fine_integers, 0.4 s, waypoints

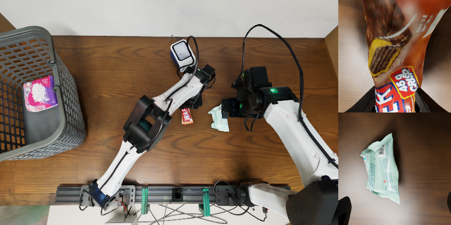R 300 -222 136, 22 1 -97, 2 -100 0, 91. L 362 -51 23, -2 7 -100, 4 -100 -7, 34. Camera 63 34 789, 33 -1 -94, 0 -100 1
30014,-22249,13631,-31181,-235,-3511,9085,36175,-5076,2279,-30725,-564,260,3368

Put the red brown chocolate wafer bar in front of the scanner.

30004,-22270,13618,-31185,-231,-3485,9178,35556,-5635,1851,-30709,-287,274,3082
